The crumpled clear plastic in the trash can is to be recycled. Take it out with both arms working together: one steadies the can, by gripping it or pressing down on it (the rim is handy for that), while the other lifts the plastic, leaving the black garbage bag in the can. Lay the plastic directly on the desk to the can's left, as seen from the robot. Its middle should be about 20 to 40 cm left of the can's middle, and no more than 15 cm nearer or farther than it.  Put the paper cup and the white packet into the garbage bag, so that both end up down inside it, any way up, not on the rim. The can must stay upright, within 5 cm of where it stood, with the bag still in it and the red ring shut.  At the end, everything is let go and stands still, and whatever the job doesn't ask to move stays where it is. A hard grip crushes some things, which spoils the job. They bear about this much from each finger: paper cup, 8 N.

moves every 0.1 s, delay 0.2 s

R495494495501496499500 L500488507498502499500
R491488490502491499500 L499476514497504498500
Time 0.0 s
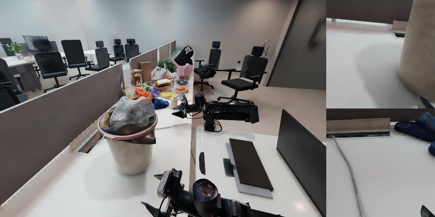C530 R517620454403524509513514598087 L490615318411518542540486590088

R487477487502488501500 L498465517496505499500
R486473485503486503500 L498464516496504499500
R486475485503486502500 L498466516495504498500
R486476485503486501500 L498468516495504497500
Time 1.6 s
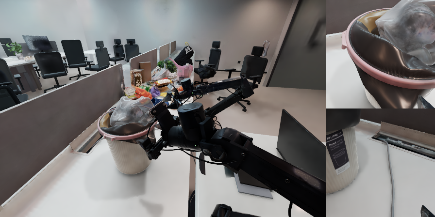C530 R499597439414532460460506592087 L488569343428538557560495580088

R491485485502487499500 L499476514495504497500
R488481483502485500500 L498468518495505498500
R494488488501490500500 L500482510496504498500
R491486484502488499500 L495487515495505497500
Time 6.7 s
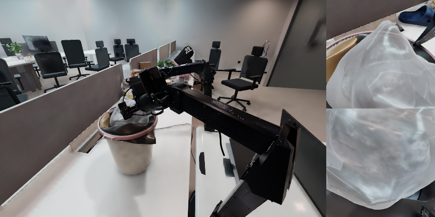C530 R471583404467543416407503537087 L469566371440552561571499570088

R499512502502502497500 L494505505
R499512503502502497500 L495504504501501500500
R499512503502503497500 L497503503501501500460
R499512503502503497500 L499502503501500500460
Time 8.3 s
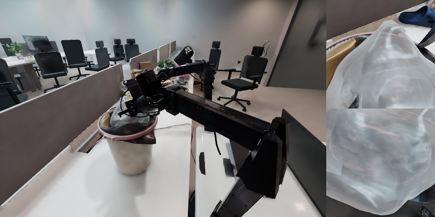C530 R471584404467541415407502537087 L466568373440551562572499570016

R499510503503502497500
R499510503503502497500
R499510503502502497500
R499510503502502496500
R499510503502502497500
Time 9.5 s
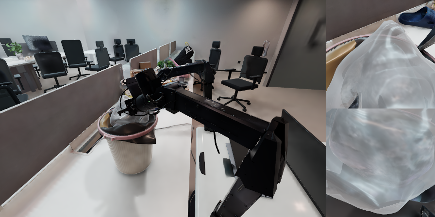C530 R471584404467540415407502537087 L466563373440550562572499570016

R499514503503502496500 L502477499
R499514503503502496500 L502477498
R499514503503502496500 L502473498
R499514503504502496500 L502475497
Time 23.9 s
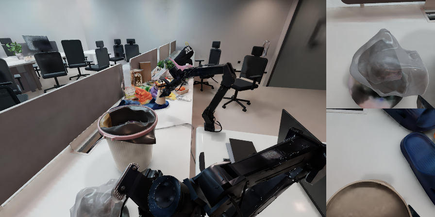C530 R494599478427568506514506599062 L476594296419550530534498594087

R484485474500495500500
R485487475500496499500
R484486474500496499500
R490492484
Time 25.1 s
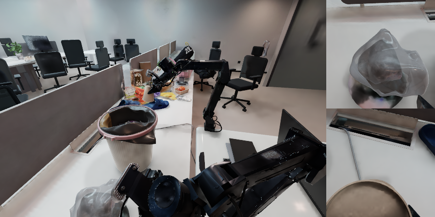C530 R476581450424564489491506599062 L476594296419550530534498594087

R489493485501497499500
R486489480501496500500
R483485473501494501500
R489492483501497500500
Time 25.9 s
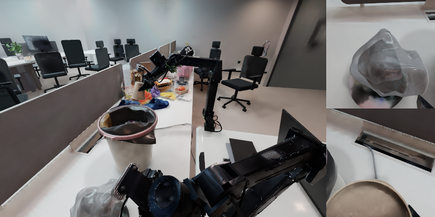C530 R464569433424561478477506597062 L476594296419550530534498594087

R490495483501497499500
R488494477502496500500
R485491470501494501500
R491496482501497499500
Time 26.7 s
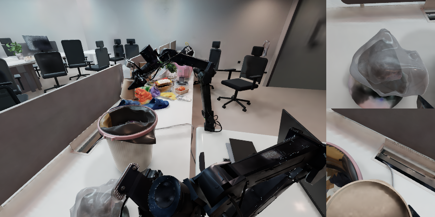C530 R455562414425558468464505593062 L476594296419550530534498594087

R494503480501497500500
R493504473502496500500
R493506464502495501500
R496507477502497500500
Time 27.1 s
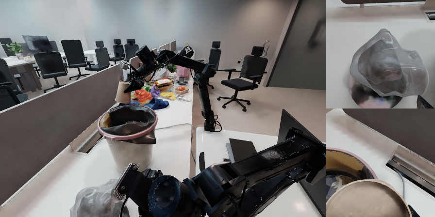C530 R452562401427557462456504590062 L476594296419550530534498594087

R495511480502498499500
R494514476503497498500
R495515480503497497500
R499526488505498493500
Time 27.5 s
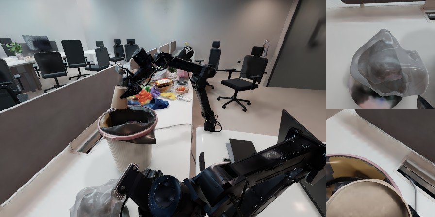C530 R451564392429558459452503588062 L476594296419550530534498594087

R499534495506500491500
R499527499505500493500
R501531500506500492500
R501534502507500491500
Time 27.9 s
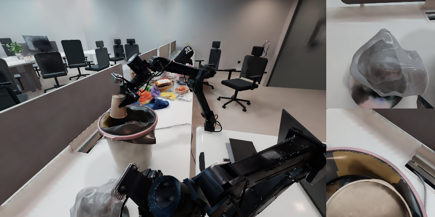C530 R450574388436566460450504587062 L476594296419550530534498594087

R501538502507501491500
R502536502506501492500
R501523502504500496500
R499516502503500498500
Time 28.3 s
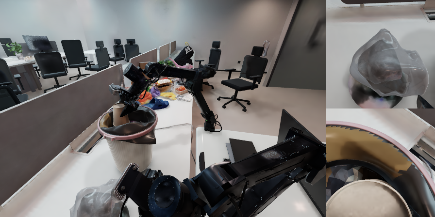C530 R451585388443574464451504587062 L476594296419550530534498594087

R499509502502500500514
R499504502502500500514
R500500502502500500508
R500501504
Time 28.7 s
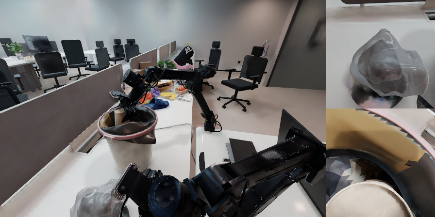C530 R451589387444575465451504587074 L476594296419550530534498594087

R500505504
R500506504
R503497504
R506488504501501500500
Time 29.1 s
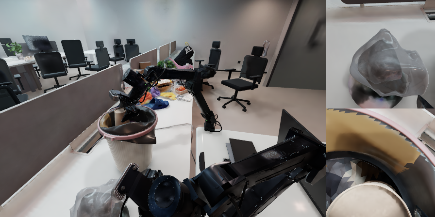C530 R451588388444575465451503587075 L476594296419550530534498594087

R511479507
R516473510
R522468513
R525466515
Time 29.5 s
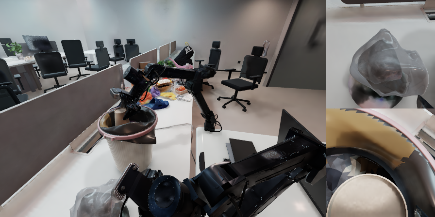C530 R454584390445577467451503587075 L476594296419550530534498594087

R524472513
R523478511
R514487507
R506494503
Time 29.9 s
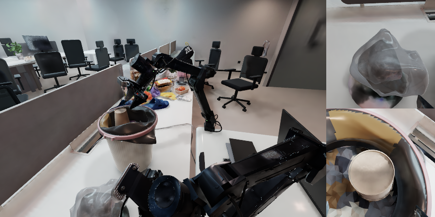C530 R462573395444576467452502588075 L476594296419550530534498594087

R502499500
R502499499
R501499499
R501497499
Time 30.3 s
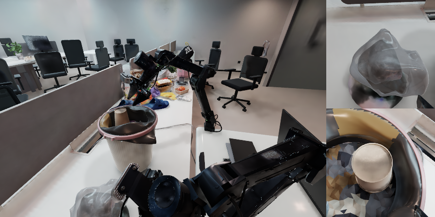C530 R463572396444576467452502588075 L476594296419550530534498594087

R501497499
R501498499
hold
hold
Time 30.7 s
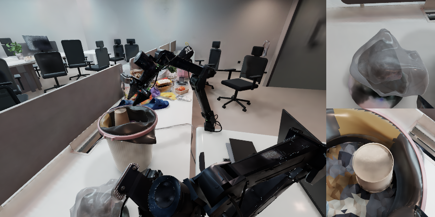C530 R463572396444576467452502587075 L476594296419550530534498594087

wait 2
R507502511500502500500
R513505523500504500500
R516503531499505500506
R514503534499506501506
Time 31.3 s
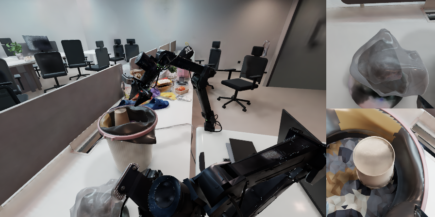C530 R467573399445577468452503588075 L476594296419550530534498594087

R515505531500505501500
R515506530500505501505
R515506531500505501500
R516507532500506500500
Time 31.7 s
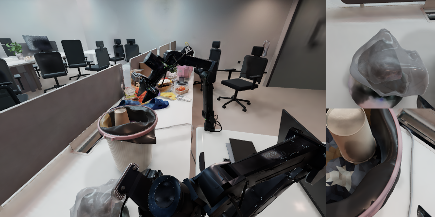C530 R474575412442577472459503591082 L476594296419550530534498594087

R509504521500504500500
R509505520500504500500
R513509525500504500500
R517510533500506500500
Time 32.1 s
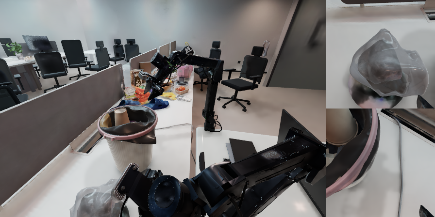C530 R479577421441576475465503594085 L476594296419550530534498594087

R510505521500504500500
R509506519500503500500
R513511525500504499500
R517513533500505499500
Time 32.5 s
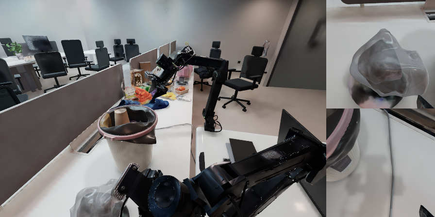C530 R485579431439576478470504595085 L476594296419550530534498594087

R510508521500503500500
R510509519500503500500
R513512524500504500500
R516514532500506499500
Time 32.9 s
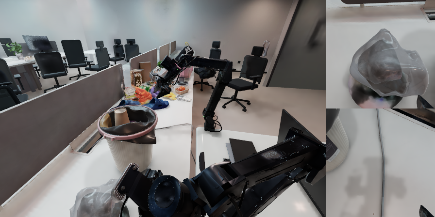C530 R490583440438577482476504597085 L476594296419550530534498594087

R510509521
R510509519500502500500
R513511524500503500500
R517514531500505499500
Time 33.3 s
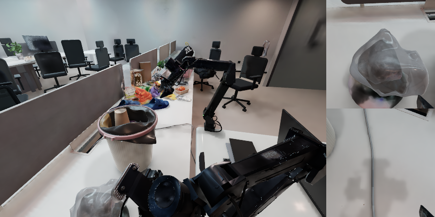C530 R496587450437577486482504598085 L476594296419550530534498594087

R510510520
R510509519500502500500
R514511524500503500500
R518514531500505499500
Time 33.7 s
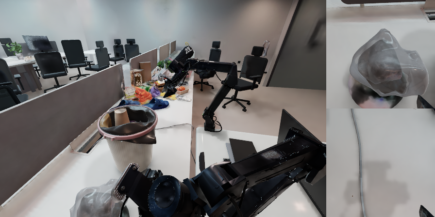C530 R501590460437577489488504599085 L476594296419550530534498594087

R511510520
R511510519499502500500
R514512524499503500500
R517515530499505499500
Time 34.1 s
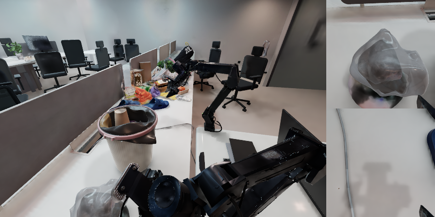C530 R507594469436577493494504600085 L476594296419550530534498594087

R510510519
R510510519499502499500
R514512524499503500500
R518516531499505499500
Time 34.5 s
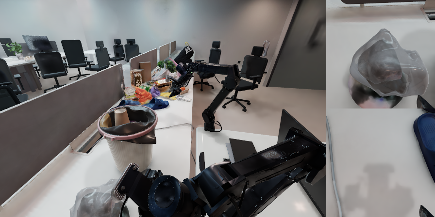C530 R512598479436577497500504600085 L476594296419550530534498594087

R511511519
R510510519499502500500
R513512524499503500500
R518516531499505499500
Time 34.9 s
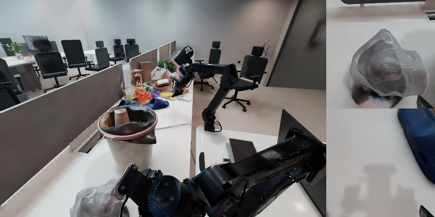C530 R518602488437577501506503600085 L476594296419550530534498594087

R511511519
R511510519499502501500
R513511524498503501500
R518515530498505500500
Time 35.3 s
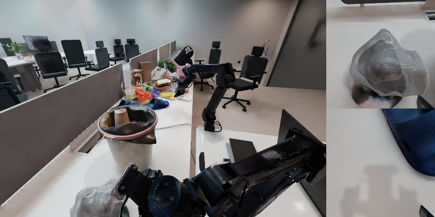C530 R524607499437578506513503599085 L476594296419550530534498594087

R511510519499503500500
R510508520500503501500
R513510525499504501500
R518514531499505500500
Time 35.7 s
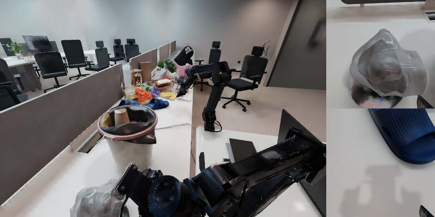C530 R529610507438578509518503598085 L476594296419550530534498594087

R511509520
R510508520499502501500
R513510526499504501500
R517513531499505500500
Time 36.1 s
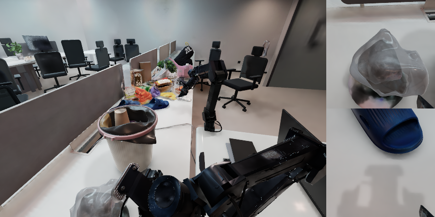C530 R534614516439578512523503597085 L476594296419550530534498594087

R511509520499503500500
R511509520499503501500
R515511525499505501500
R519514531499506500500
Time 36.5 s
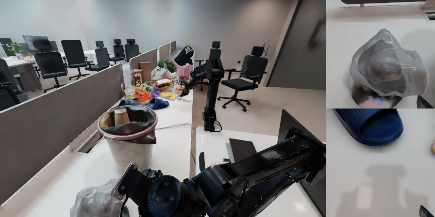C530 R540619527440579516530503595085 L476594296419550530534498594087

R512509521499503500500
R512510521499503500500
R515512525499505500500
R519515530499506500500
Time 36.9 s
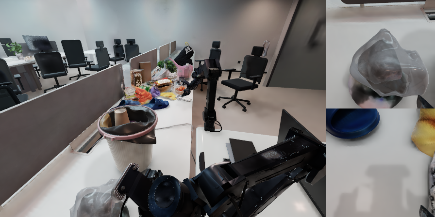C530 R545622536441579519534503594085 L476594296419550530534498594087

R512510520499504500500
R512510520499504500500
R514511522498504500500
R516513523498505500500
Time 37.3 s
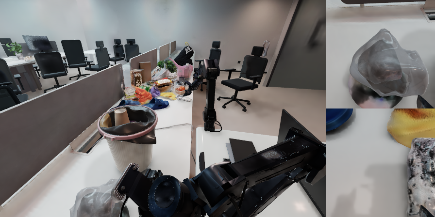C530 R550626545443579522539503592085 L476594296419550530534498594087

R513511518498504500500
R508507511499503500500
R507507509
R507507509498503500500
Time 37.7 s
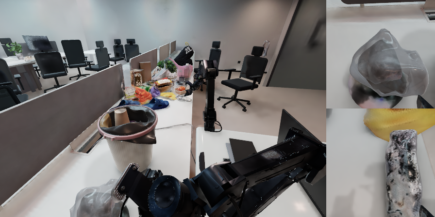C530 R554630553444579525543502590085 L476594296419550530534498594087

R507507508498503500500
R506506506498503500500
R506506506
R506506507
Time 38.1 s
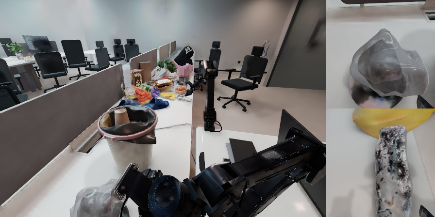C530 R556631556444579526545502589085 L476594296419550530534498594087

R506506506498502500500
R506506505498502500500
R504505502
R503504500
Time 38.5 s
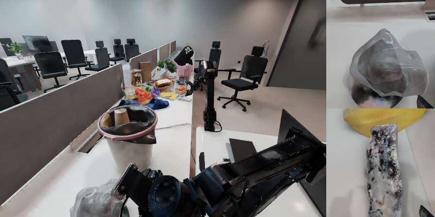C530 R557632558444579527546502589085 L476594296419550530534498594087

R502503499
R502503499
R502503499
R502503500
R502503499
R501502499
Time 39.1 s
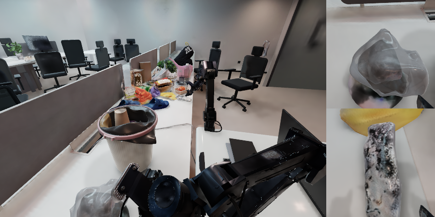C530 R558632558444579527546503589085 L476594296419550530534498594087

hold
hold
hold
hold
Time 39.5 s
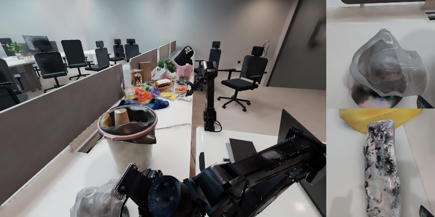C530 R558633558445579526547504588085 L476594296419550530534498594087

hold
R497506503500499500500
R494511506500498500500
R491518510500496500500
R488520512501495500500
R487521512502495500495
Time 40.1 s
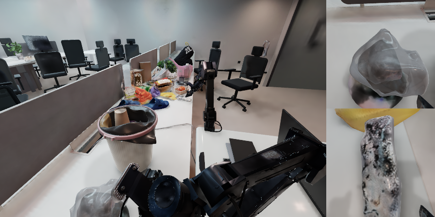C530 R557637560444580524546505588085 L476594296419550530534498594087

R487521512502495500495
R488518511502496500493
R489516509502497500500
R492512507502498500495
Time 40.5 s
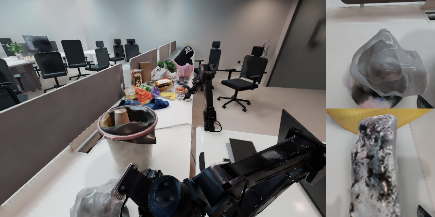C530 R552646563443580521541506591078 L476594296419550530534498594087

R494510505
R496506503501499500460
R498505500500500500460
R499505497498500500460
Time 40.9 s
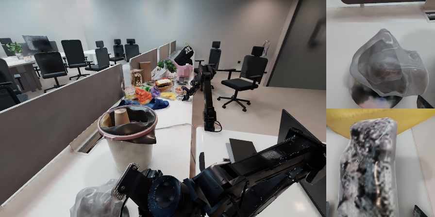C530 R550649566443579523540502592060 L476594296419550530534498594087

R500505496498500499460
R500505496498500499464
R500505496498500499464
R500505496498500499464
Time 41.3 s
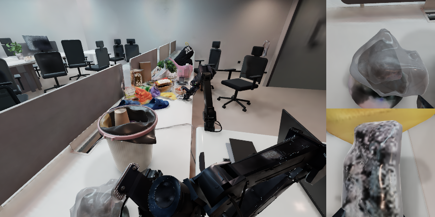C530 R550649567442579523540503592037 L476594296419550530534498594087

R500497496
R500489495
R496480487499499500490
R492471481500498500490
R486467478503496502490
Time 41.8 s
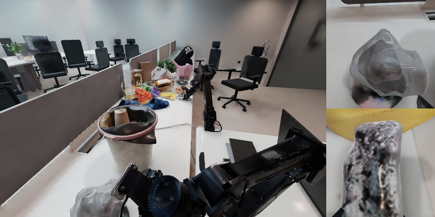C530 R550648563444580519540506591037 L476594296419550530534498594087

R484469476504495503490
R486475478503495503490
R484476477503495503490
R482475474504494504490
